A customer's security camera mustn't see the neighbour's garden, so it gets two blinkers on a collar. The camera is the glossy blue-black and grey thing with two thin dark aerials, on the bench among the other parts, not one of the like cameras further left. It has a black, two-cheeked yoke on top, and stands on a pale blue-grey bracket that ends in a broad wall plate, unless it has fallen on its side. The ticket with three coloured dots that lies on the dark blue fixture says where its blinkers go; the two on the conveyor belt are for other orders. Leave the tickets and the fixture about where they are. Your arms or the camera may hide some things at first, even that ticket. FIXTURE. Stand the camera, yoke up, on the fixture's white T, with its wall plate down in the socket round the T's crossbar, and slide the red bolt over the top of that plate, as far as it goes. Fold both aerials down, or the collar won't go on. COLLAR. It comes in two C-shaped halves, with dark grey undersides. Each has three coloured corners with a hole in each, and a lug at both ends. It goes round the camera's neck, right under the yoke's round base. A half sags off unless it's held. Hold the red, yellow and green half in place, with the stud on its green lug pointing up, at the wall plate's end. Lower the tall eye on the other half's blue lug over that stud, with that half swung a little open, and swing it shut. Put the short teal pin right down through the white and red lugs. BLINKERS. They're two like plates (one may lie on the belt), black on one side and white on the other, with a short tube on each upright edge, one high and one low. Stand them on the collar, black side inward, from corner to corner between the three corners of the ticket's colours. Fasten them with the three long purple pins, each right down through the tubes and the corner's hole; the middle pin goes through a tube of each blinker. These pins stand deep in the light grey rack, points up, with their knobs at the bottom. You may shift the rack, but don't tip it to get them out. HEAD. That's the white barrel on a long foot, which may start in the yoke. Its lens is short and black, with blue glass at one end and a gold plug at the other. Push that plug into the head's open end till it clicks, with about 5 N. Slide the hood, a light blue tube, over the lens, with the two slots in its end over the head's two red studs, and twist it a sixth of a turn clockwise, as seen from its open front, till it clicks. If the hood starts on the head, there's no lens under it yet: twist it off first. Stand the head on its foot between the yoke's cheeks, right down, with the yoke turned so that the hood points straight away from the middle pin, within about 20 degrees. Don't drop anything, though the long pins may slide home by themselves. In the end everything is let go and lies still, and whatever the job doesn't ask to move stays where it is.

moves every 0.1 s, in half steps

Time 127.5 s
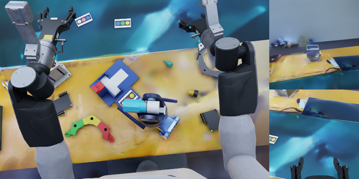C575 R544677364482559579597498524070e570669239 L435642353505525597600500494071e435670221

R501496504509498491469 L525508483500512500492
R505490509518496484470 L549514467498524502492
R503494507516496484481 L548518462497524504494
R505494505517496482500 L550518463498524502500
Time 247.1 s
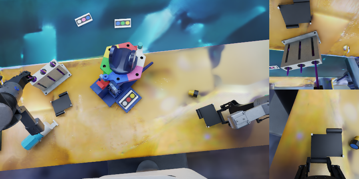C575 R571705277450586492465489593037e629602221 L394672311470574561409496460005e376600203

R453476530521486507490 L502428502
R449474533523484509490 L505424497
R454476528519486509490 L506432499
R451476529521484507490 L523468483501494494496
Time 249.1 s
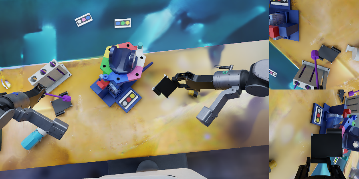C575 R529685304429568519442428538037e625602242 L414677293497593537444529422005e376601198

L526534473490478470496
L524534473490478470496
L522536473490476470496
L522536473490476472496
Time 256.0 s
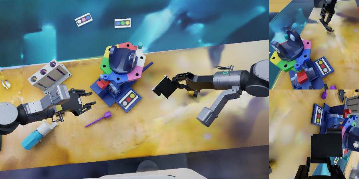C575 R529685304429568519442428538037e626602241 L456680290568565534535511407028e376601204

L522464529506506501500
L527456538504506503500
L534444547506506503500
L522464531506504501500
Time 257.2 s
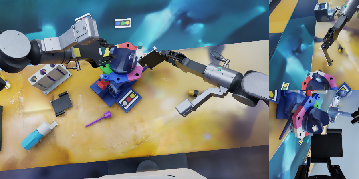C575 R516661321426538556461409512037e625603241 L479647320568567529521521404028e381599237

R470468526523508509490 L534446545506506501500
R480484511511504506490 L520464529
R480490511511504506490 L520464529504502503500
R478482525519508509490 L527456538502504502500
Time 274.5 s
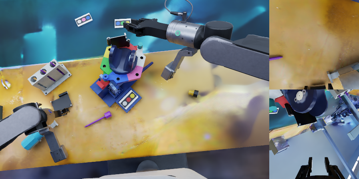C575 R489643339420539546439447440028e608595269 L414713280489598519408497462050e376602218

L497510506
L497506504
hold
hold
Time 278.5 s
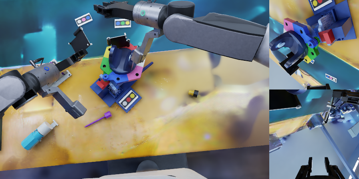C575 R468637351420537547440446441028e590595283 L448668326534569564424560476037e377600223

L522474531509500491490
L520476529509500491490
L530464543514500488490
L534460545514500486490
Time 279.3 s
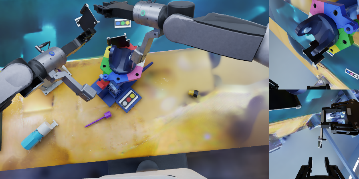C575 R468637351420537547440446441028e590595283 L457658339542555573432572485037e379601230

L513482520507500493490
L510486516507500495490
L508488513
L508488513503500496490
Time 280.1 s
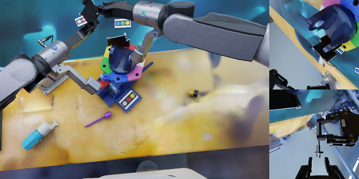C575 R468637351420537547440446441028e590595283 L461653344545547576437577490037e380601234

L501498504
hold
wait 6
R484508510502500502500
R471512516
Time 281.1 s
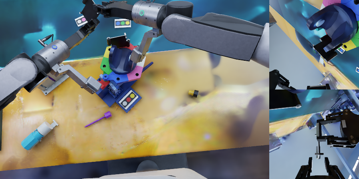C575 R466638352420537548440446441028e589595284 L461653344545547576437577490037e380601234

R469514516502502500500
R476510513
R480510511
R482508510
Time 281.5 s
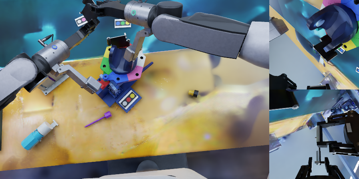C575 R462641354421536548439447441028e584597286 L461653344545547576437577490037e380601234

R487504508
R487504508
R487504508
R487506506
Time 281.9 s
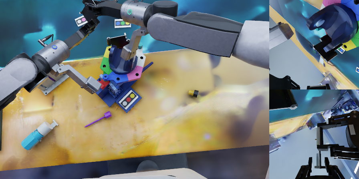C575 R459642355421537548439447441028e581598287 L461653344545547576437577490037e380601234

R489504506
R493502505
R496500501
hold
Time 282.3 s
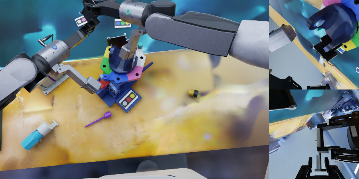C575 R458642356421536548439447441028e580598287 L461653344545547576437577490037e380601234

hold
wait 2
R500498502500500500471
R500498502500500500471
R500500500500500500484
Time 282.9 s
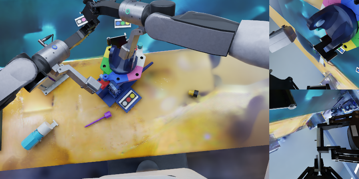C575 R458642356421536549439447441003e580598288 L461653344545547576437577490037e380601234

hold
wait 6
L498500500498498500514
L498500500498498500514
L500500500500500500512
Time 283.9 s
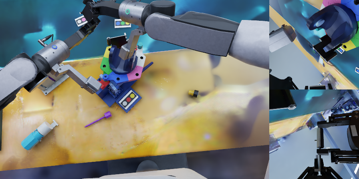C575 R458642356420536549440447441003e580598288 L461653344545547576437577489048e380601234

hold
hold
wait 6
R508506515 L487488478
R516514529 L476474456
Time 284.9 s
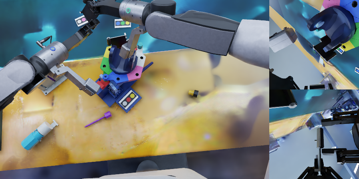C575 R459642358420536548440446440003e581597287 L460652341545547576437577489050e379601232

R537502511499498490498 L488484454499508506500
R551484481499494480498 L509500463498518512500
R550466479503494482498 L514506472496518512500
R552476477503494482498 L516508476496518512500
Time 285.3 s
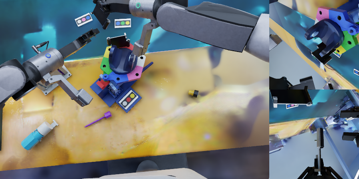C575 R468640355423546545437454438003e586592285 L461652333550552569431572495050e378600227

R559494468503494478498 L520512477498520514500
R559496468503494478498 L519514480498520514500
R557512470503494478498 L517514480496520514500
R558524474505496479498 L517514478496520514500
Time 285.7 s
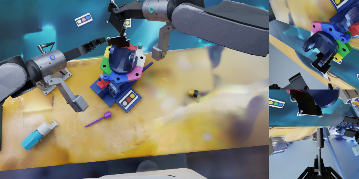C575 R479642348429557542433466434003e593587280 L465655328554559560424565505050e378599229

R558534474505496480498 L515514478496518514500
R554540477505496482498 L514516476496520514500
R551550479505498482498 L512516475496520516500
R548552479504498484498e526516486 L510516475496520514500
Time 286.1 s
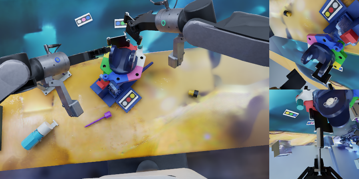C575 R490650343436564543431478431003e599587276 L468659323556567549419557514050e379598231

R541556482504498486498e522522489 L508516473498520514500
R537564483502498486498 L506518471496522516500
R529558484502500488498 L506516473496520514500
R510556489501500494498 L502518470496522516500
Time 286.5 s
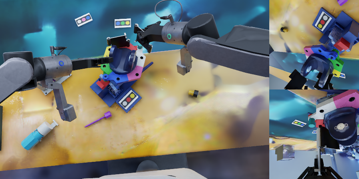C575 R496660341441568544430485430003e602590275 L469662317555573540417550524050e380597233

R495558493 L500524460493526519500
R484560496 L496524459495528521500e506504515
R480556497 L492524458495528521500e506504515
R488536498 L490526458493528521500
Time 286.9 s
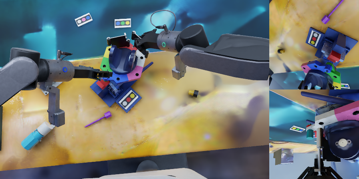C575 R494670340441568544431486430003e598594278 L467667308550583526416538538050e381597236

R498516498 L486526456493530523500
L484526459493528523500
L484526459493528523500
L481526461495528523500
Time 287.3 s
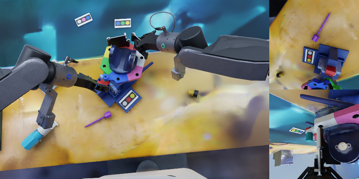C575 R493672340441568544431486429003e598594278 L463674298537593510421525556050e383595240

L481526461495528523500
L481528461493528523500e518472529
L483530463493528523500e521466533
L485534465494528525500
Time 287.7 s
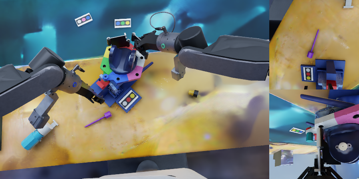C575 R493672340441568544430486430003e598595278 L459680291521598499430515570050e387591247

L493538467494528525500
L503546468494528525500
L510554469494528525500e563470570
L518556472495526523500e578464576
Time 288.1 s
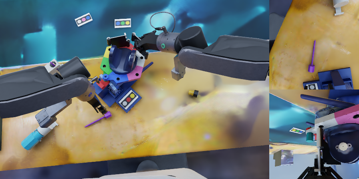C575 R493672340442568544430486430003e598595278 L460690284503600493443507582050e396589258

L514546484497522524500
L514540488497518518500
L509524491499510510500
L507520491497508508500e551472527
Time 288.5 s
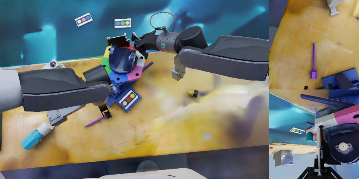C575 R493672340442568544430486430003e598595278 L463696282491599492451503587050e408586267

L509522493499508508500e559468529
L502518498501510510500
L503516496499508508500
L505516495499506506500
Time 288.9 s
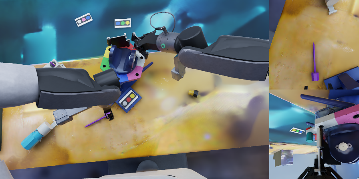C575 R493672340442568544430486430003e598595278 L464700281485599492456501590050e416583272

L507516495499504506500e538490516
L507514495499504506500e542488516
L504512499501506506500
L502508500499504504500
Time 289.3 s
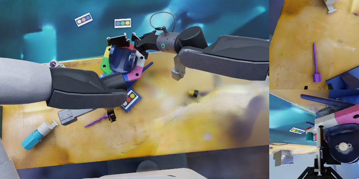C575 R493672340442568544430486430003e598595278 L465702280481598492459500591050e422582274

L500504498
hold
hold
hold
hold
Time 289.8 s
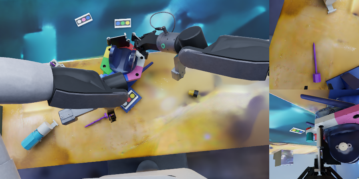C575 R493672340442568544430486430003e598595279 L465702280481598492459500591050e423583275

R492504503 L498516498500502500489
R485510506500498498498 L496528497500500500489
R481512507 L495534495500500500493
R481510507 L492532497
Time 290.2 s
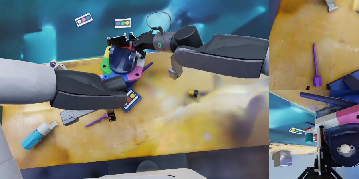C575 R491674341442569544431487429003e595595280 L464707280481598492460500592040e423586275

R488506502 L496520497
R494504499 L496516497
R496506499502498500498 L498518500
R496506501 L496518499
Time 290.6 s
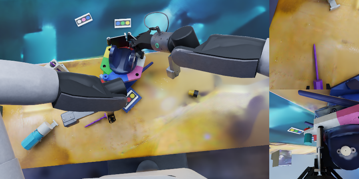C575 R489675342442568544431487428003e594596281 L463711279481598492460500592040e424589276

R498506498 L498512500
L498510500
L498514500
L498516500
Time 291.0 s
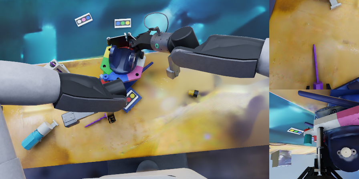C575 R489676342442568544431487428003e593596281 L463714279481598492460500592040e424591276

L498514500
L500508500e492516499
Le492512499
hold
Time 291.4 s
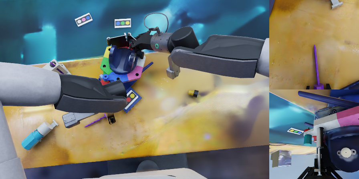C575 R489676342442568544431487428003e593596281 L463715279481598492460500592040e423593276

hold
hold
hold
L500500502500498500460
L500500502500498500460
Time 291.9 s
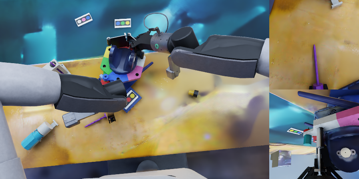C575 R489676342441568544431487428003e593596281 L463715279481598492460500591027e423593276

L500500500500500500474
L500500498500500500478
L500500498500500500478
L500500498498500500478
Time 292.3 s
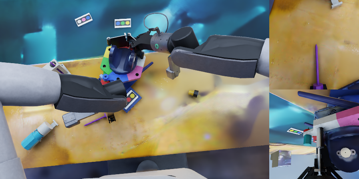C575 R489676342441568544431487428003e593596281 L463715279481598492459499591023e423593276

hold
hold
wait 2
L504460503503498496490
L507420505503498492490
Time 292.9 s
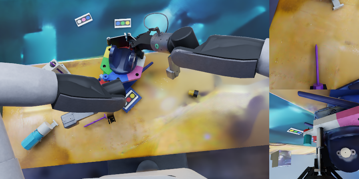C575 R489676342441568544431487428003e593596281 L463710278483598491459501591023e420590274

L523398522511494481490
L536394529516488472490
L540394534517488468490
L539396538517488468490
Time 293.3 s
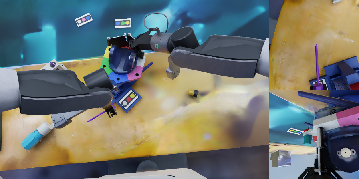C575 R489676342441568544431487428003e593596281 L470690284502600500452501588023e408578265

L538400546519488466490
L540400548519490466490
L536404556519490466490e459474448
L536406562519490466490e466482453
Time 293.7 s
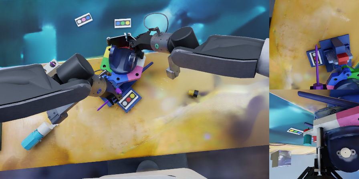C575 R489676342441568544431487428003e593596281 L479671293526596513446503584023e398573254

L531412569521492469490
L532414573521494469490
L529420579521494469490
L527424583521494469490
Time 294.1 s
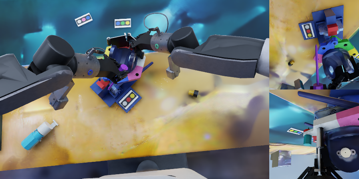C575 R489676342441568544431487428003e593596281 L485654309546584528443504582023e393574248

L524432586521494469490
L522440588523494469490
L515456579520496475490
L510470568515498478490
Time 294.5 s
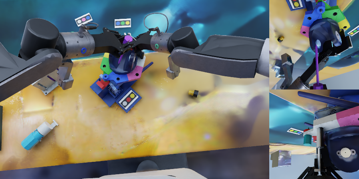C575 R489676342441568544431487428003e593596281 L489643324559570540442503581023e391577248

L509476564515498482490e498530514
L507482562514500484490e502530516
L508486554512500484490
L505492547512498488490
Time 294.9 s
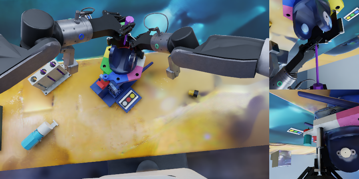C575 R489676342441568544431487428003e593596281 L491638337567557548441502581023e392582251

L505494535510500489490
L504496527505502493490
L501504522505500495490
L501506518505500495490
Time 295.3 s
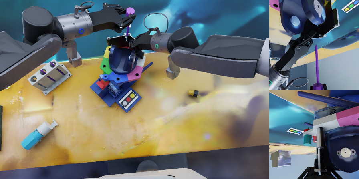C575 R489676342441568544431487428003e593596281 L492637343571549551441501581023e393585253

L502510512503500496490
L502510512505500497490
L502510512
L500512512503500496490
